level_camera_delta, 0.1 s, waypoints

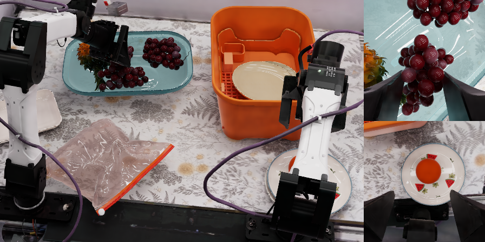R 284 941 836, 10 85 52, 98 0 -19, 87. L -169 1044 1164, 59 70 40, 76 -31 -57, 55. Camera 1145, 0 74 67, 100 0 0

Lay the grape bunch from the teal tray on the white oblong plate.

R500500500500501499501 L500479498500501500459
